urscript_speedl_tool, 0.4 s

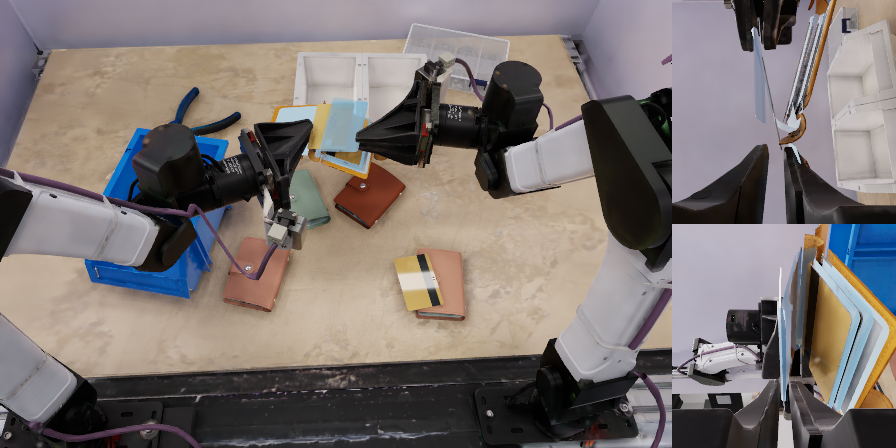R 40 499 447, -99 0 14, 0 100 -1, 6. L -42 508 457, 90 4 43, -3 100 -3, 10. Camera 702, 0 85 53, 100 0 0

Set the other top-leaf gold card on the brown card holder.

speedl(in_tool([0.002, 0.000, -0.001, 0.00, 0.00, 0.00]), a=5) # right
rq_move(255) # right
speedl(in_tool([0.005, 0.003, 0.011, 0.13, 0.00, -0.10]), a=5) # left
rq_move(224) # left
